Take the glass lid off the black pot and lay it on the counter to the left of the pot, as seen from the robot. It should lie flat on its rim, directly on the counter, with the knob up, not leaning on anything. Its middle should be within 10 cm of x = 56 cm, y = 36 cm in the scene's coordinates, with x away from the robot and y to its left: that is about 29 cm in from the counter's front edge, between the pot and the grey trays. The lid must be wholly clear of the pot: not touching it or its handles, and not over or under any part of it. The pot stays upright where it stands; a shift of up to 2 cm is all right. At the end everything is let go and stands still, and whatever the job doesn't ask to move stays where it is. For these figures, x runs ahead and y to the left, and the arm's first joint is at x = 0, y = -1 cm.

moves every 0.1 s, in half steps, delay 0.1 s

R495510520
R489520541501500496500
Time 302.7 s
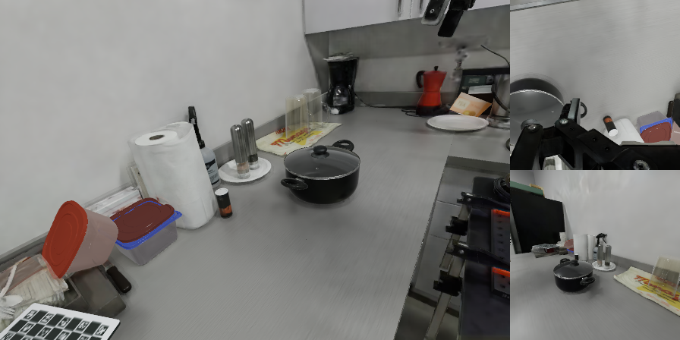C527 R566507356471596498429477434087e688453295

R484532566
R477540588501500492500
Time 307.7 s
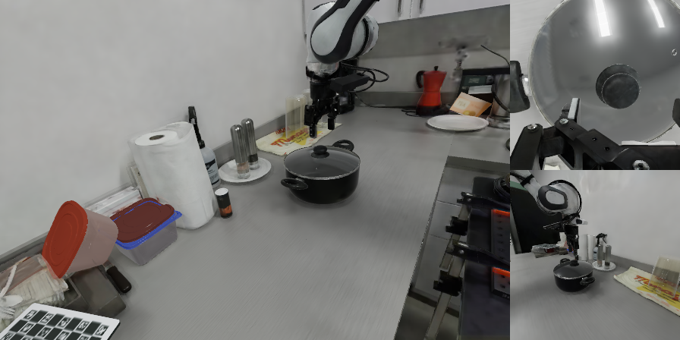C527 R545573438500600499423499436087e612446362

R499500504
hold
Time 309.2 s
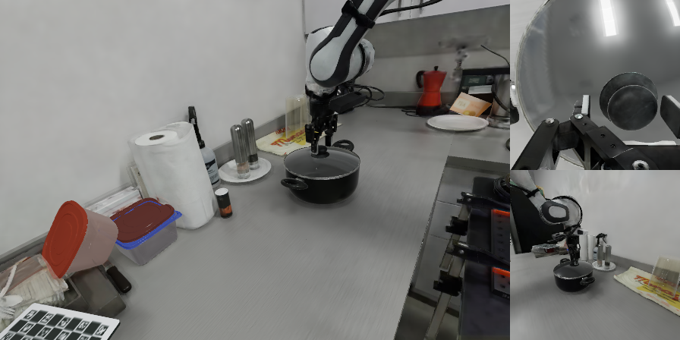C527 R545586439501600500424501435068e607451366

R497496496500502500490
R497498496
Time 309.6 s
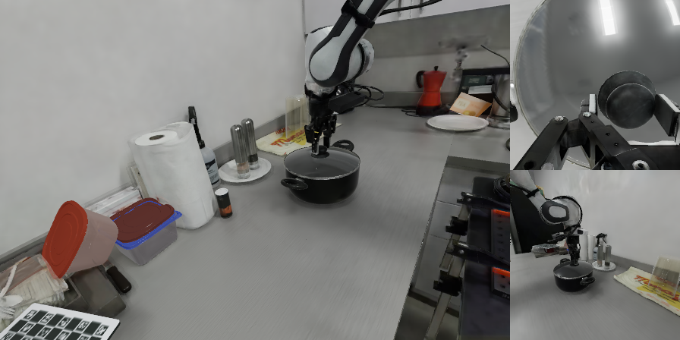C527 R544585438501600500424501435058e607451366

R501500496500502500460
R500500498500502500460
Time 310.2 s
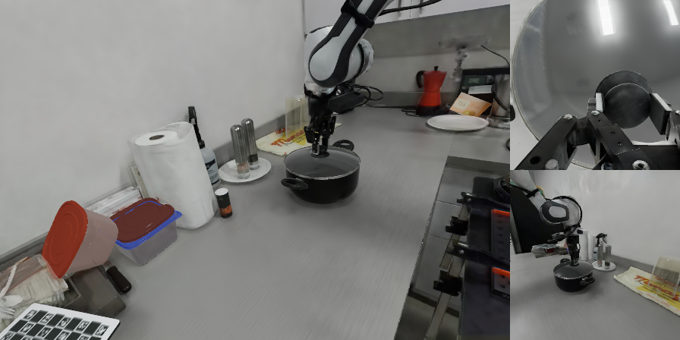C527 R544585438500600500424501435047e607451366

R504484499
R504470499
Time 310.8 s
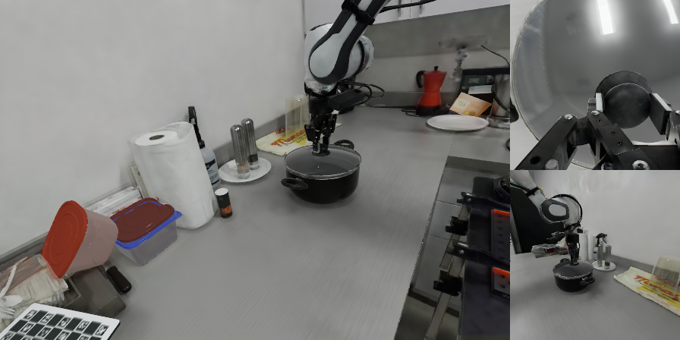C527 R544583438501600500424501436047e608450365

R498426498
R500448498
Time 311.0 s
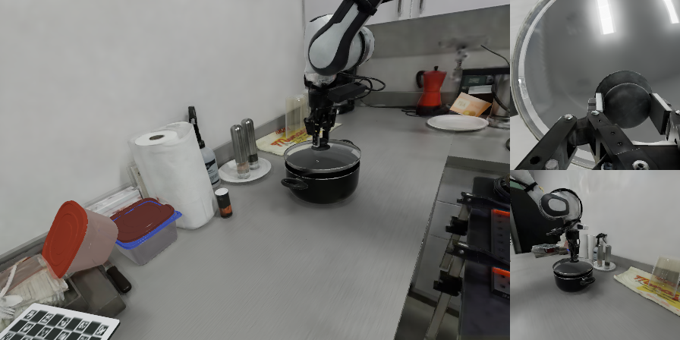C527 R544578438501600500423500436047e609449364

R500464498
R500474498
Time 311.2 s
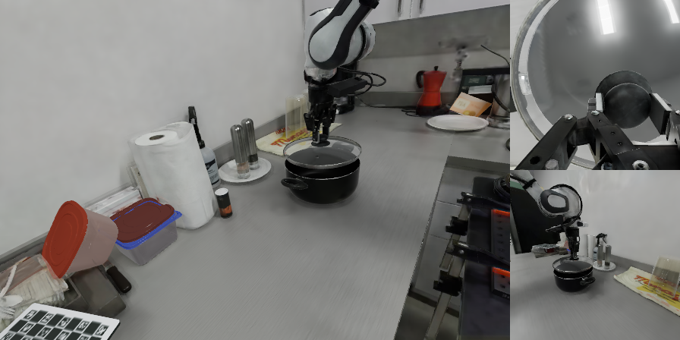C527 R544576438500600500423500436047e610448363

R500476498
R500476498
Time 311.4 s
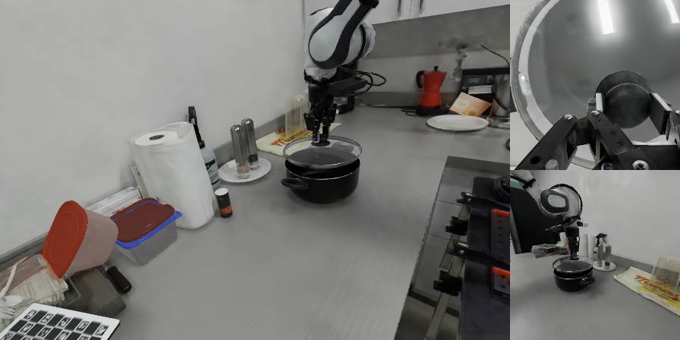C527 R544575438501600500423500436047e611448363

R500476498
R500478500
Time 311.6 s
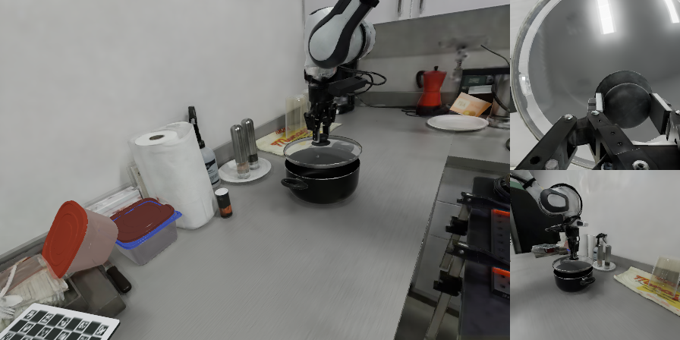C527 R544575438501600499423500436047e611447363

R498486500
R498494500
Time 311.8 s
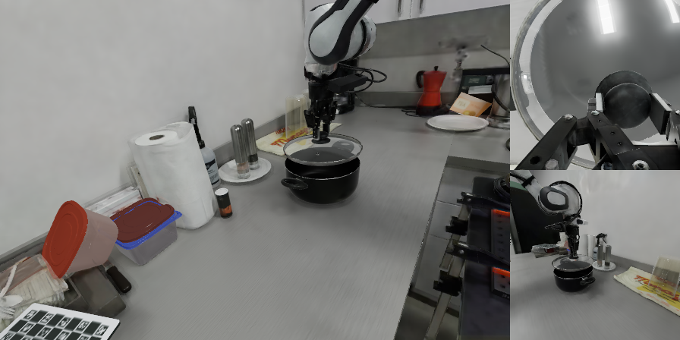C527 R544573438500600500423500436046e612447362

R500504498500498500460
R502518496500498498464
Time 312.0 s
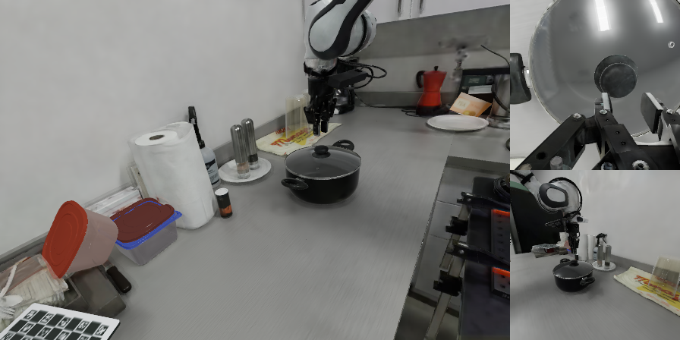C527 R544570439500600500423500436031e612446361

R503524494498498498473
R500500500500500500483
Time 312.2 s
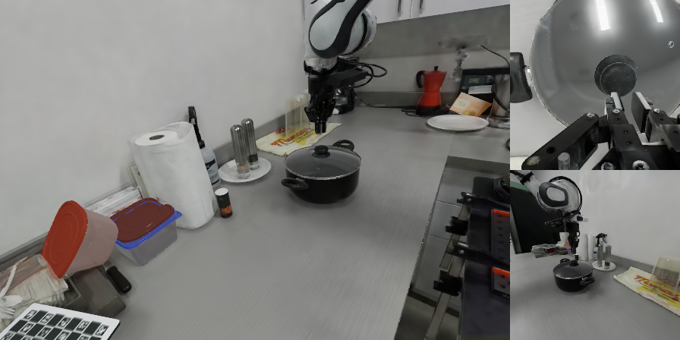C527 R544570439500600500424500435014e612446361

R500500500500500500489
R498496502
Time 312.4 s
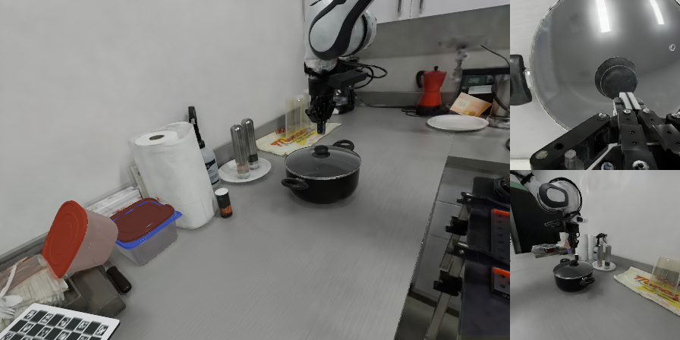C527 R544570438500600500424500435001e612446361

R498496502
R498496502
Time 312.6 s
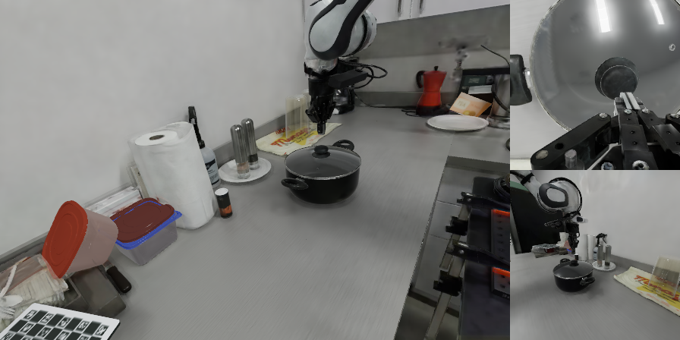C527 R544570438500600500424500435000e612446361

R498498502500500500540
R498500502500500500540
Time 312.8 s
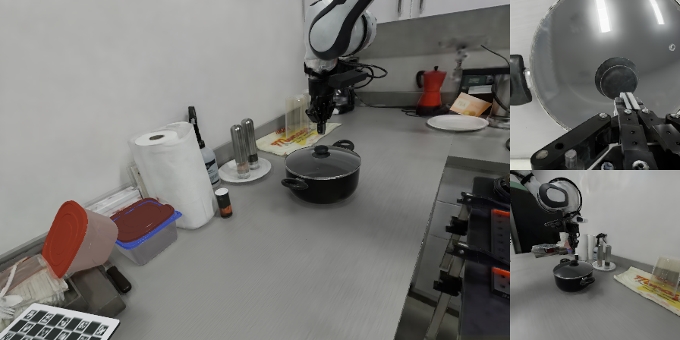C527 R544570438500600500424500435001e612446361

R498504502500500500540
R498510502500500500540
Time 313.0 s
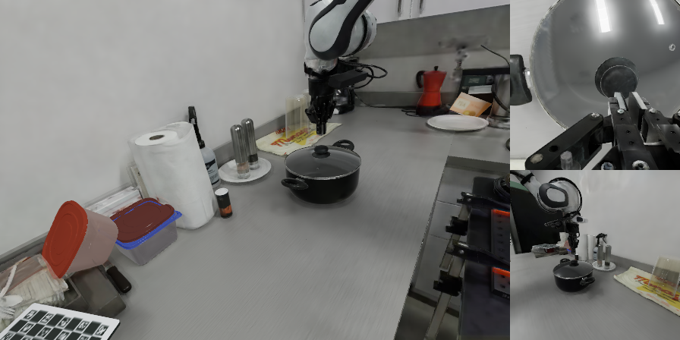C527 R544570438500600500424500435015e612446361

R498520502500500500540
R498528502500500500540
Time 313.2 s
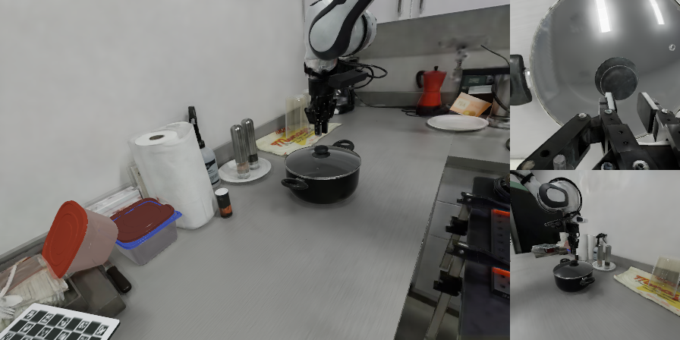C527 R544571438501600500424500435032e612446361

R498542502500500502535
R498552504502500502526
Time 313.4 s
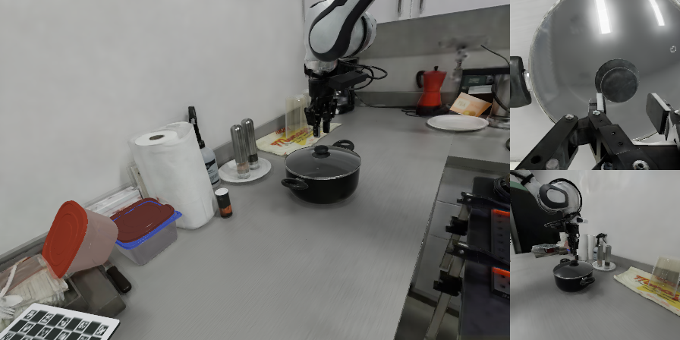C527 R545572438501600499424501435049e612446362

R495556505502500502518
R495556505501500504509
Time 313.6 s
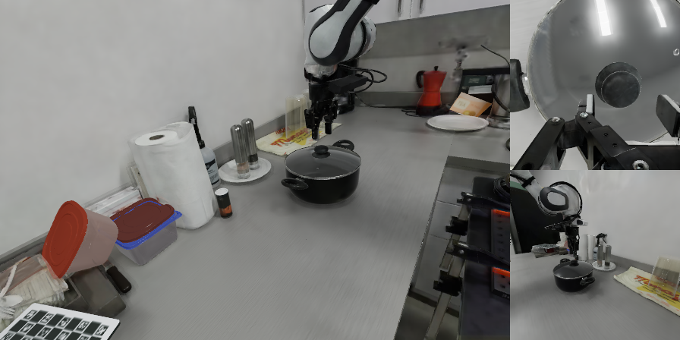C527 R545575438502600499424501435067e611447362

R493550505
R493534505
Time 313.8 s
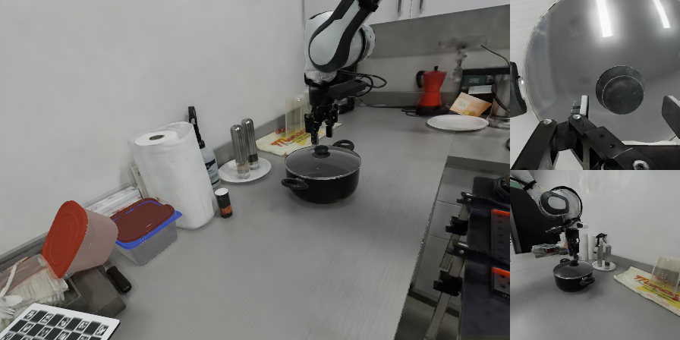C527 R545578438502600499424501435072e610449364

R493528505
R493524505
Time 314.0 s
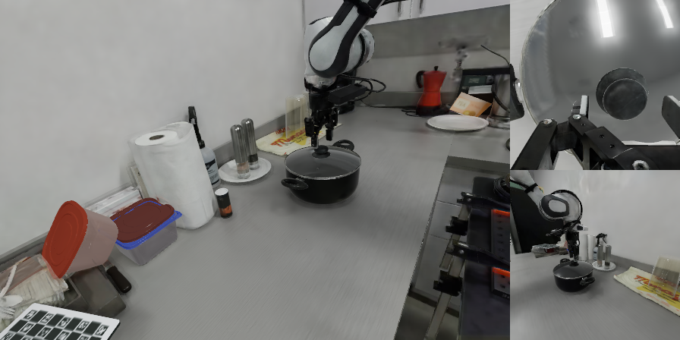C527 R545581438502600499424501435072e609449365

R493524505
R493526505
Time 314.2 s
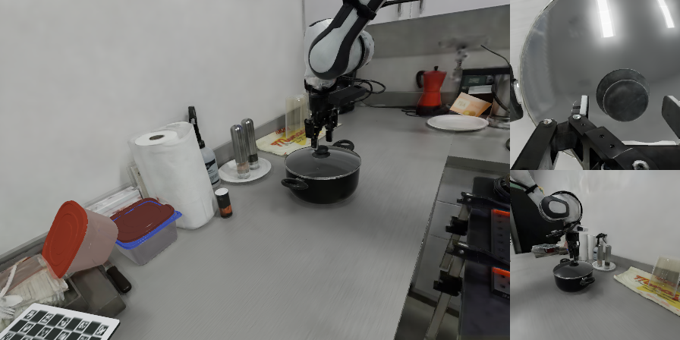C527 R545582438502600499424501435072e608450365

R493528505
R493528505
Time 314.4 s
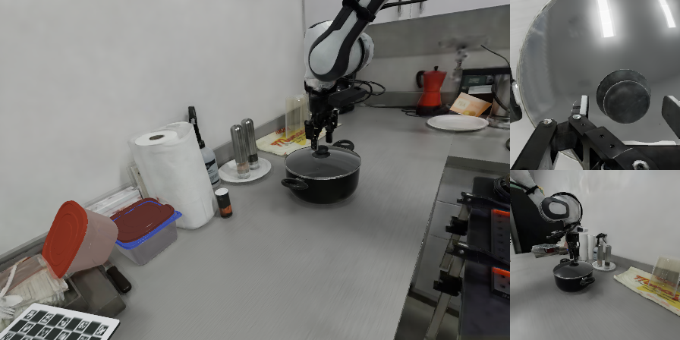C527 R545583438502600499424501435072e608450365

R493522505
R493518505
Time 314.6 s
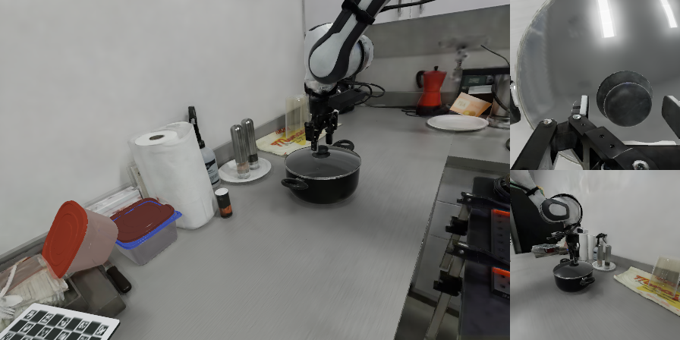C527 R545584438502600499424501435072e607451366

R493512505
R493510505
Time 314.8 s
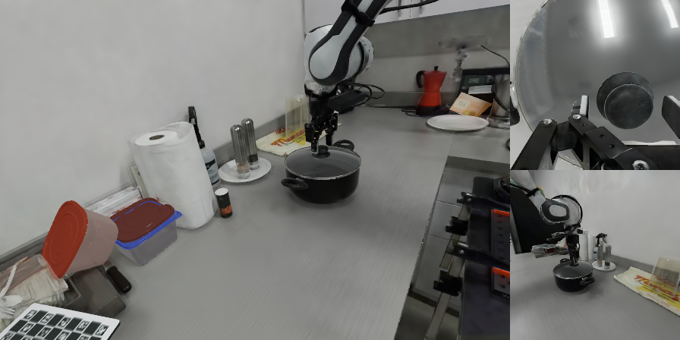C527 R545585438502600499424501435072e607451366

R493508505
R493508505
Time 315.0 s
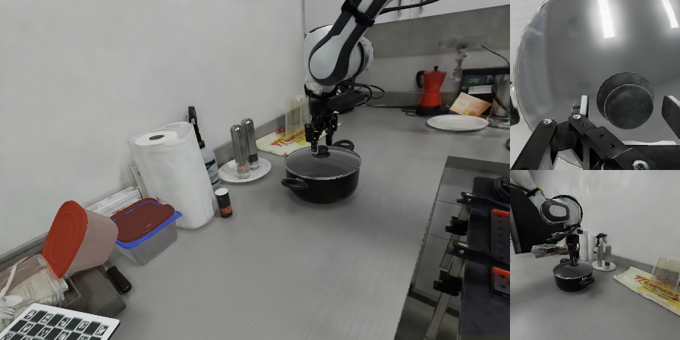C527 R545585438502600499424501435072e607451366

R496508501
R498508500
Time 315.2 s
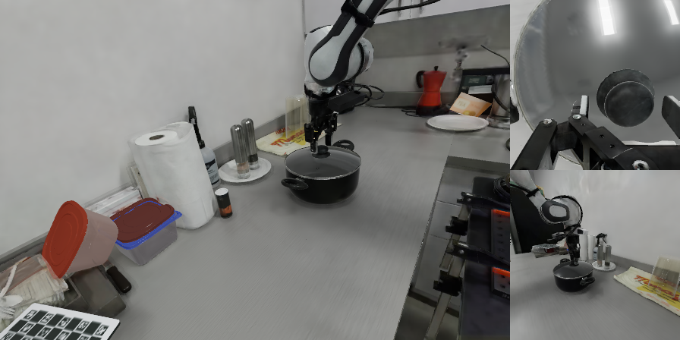C527 R545585439501600500424501435072e607451366

R498504498
hold
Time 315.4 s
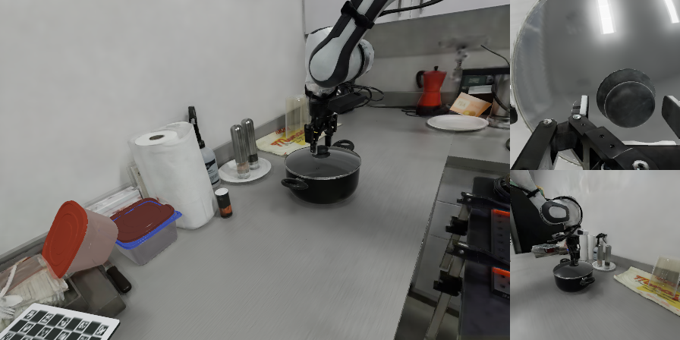C527 R544586439500600500424500436072e607452367

hold
hold
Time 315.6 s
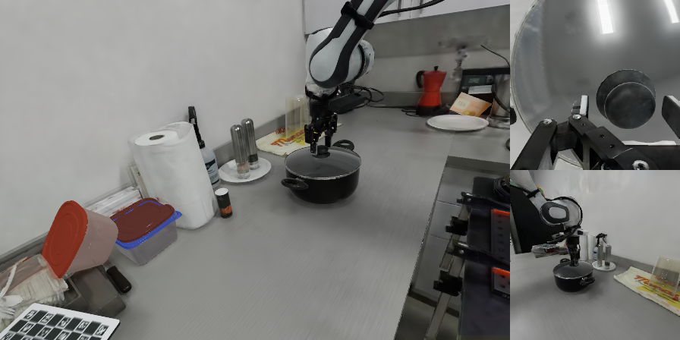C527 R544586439500600500424500435072e607452367

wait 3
R502500498500500498494
R502502498500500498494
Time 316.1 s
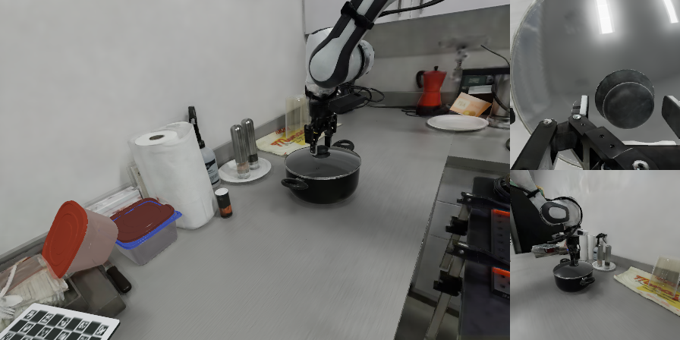C527 R544586438500600500424500435071e607452367

R502502498500500498489
R502502498500500498494
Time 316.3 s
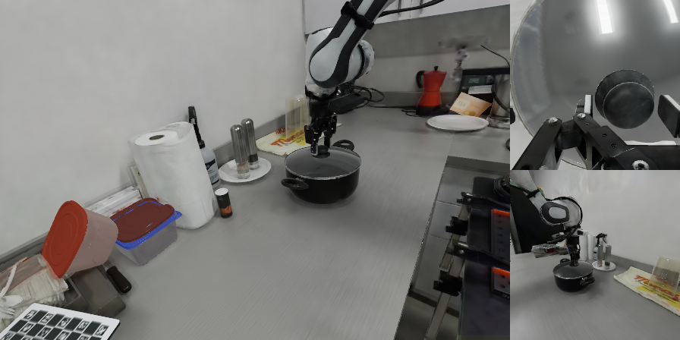C527 R544586438500600500424500435065e607452367

R502502498500500498460
R502502498500500498460
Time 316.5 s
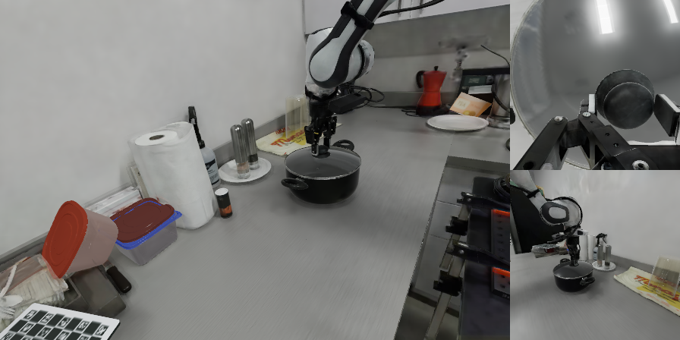C527 R544586438500600500424500435058e607452367

R502502498500500498460
R502502498502500498460
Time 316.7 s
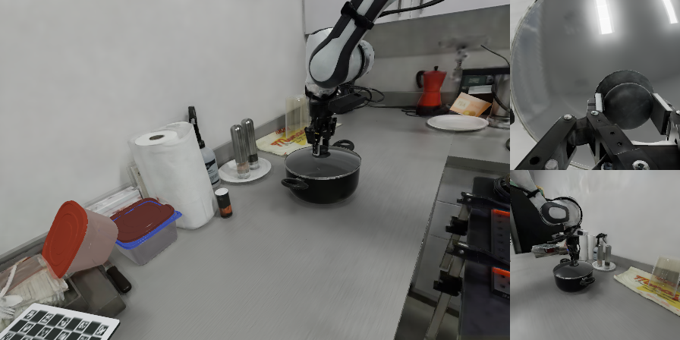C527 R544586438500600500424500435047e607452367

R502502500502500498460
R502502498502500498460
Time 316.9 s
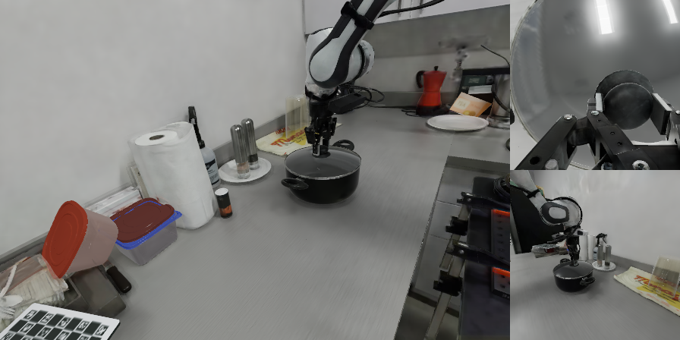C527 R544586438500600500424500435047e607452367

R502492498
R502482498
R502468498
R502454498
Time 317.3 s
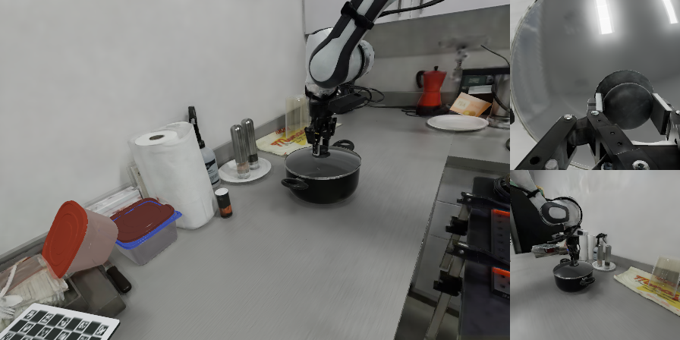C527 R544586438500600500424500435047e607452367

R504438499
R504420499
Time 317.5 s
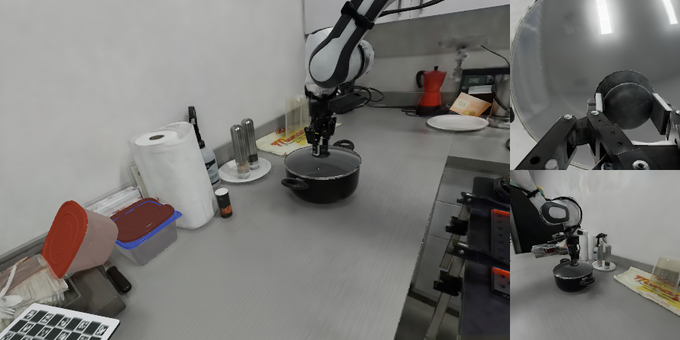C527 R544586438500600500424500434047e607451366

R506414501
R508416501
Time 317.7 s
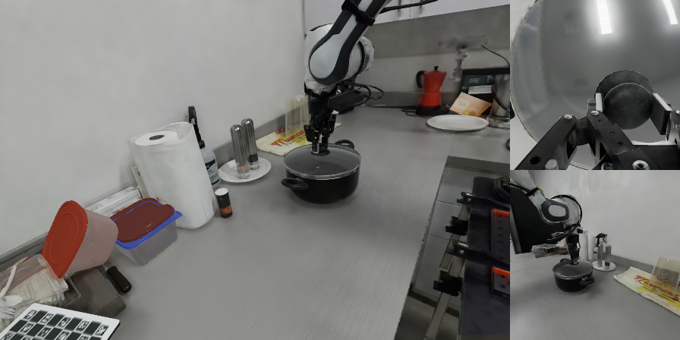C527 R544583438500600500425500434047e608450365

R508432501
R508448501
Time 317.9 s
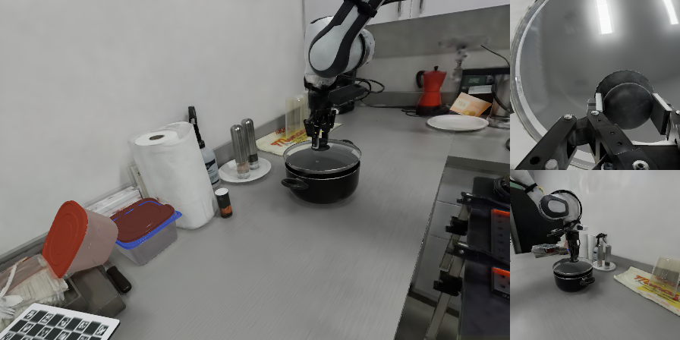C527 R544579438500600500425500434047e609449364

R508462499
R508468499
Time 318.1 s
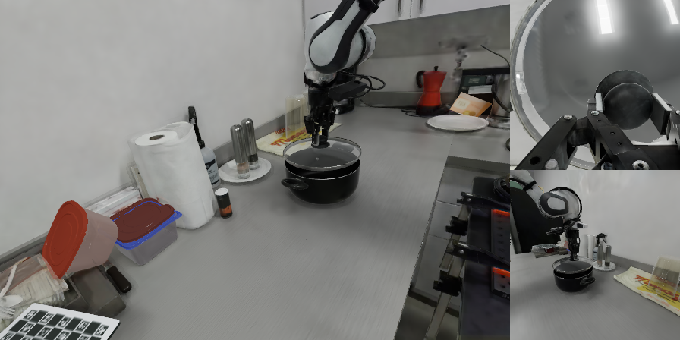C527 R544578438500600500425500434047e610448363

R506468501
R506466503
